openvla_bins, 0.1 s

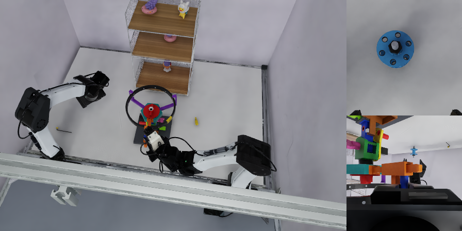R -108 95 1135, -62 -48 62, -75 58 -31, 13. L -408 -89 1352, -32 6 95, 80 -52 30, 77. Camera 1202, 1 -54 -84

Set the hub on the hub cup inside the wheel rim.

128 128 128 128 128 128 0 127 128 130 128 126 127 204
